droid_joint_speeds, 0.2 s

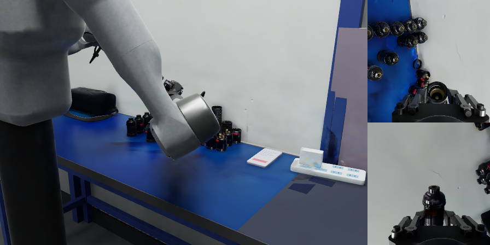R joints -52 57 -10 88 147 -13 -16, 569 -2 202, 76 64 9, -22 40 -89, 34. L joints 28 -55 19 -113 -130 -36 -59, 551 37 227, 70 -27 -66, 65 -13 75, 39. Camera -461 -743 475, 79 52 -31, 55 -83 0

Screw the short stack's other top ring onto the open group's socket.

[0.00, 0.00, 0.00, 0.00, 0.00, 0.00, 0.00, 0.78, 0.01, -0.03, -0.03, 0.08, -0.09, 0.10, 0.09, 0.70]
